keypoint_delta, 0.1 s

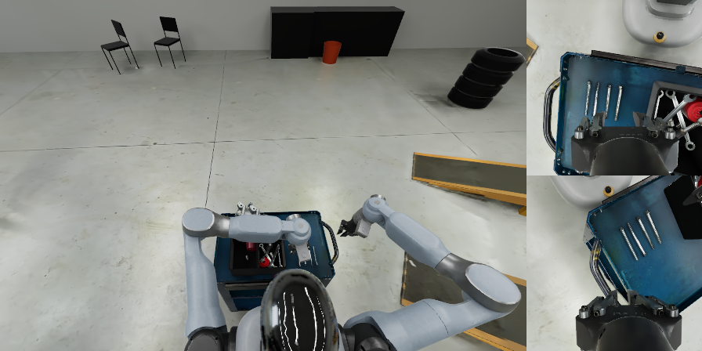R 375 992 505, -20 97 14, -86 -24 44, 17. L 166 1003 421, 15 98 15, -97 18 -19, 48. Camera 1158, 0 74 68, 100 1 0

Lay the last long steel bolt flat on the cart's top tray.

R500500500504501498496499502 L469480481466510486541490512
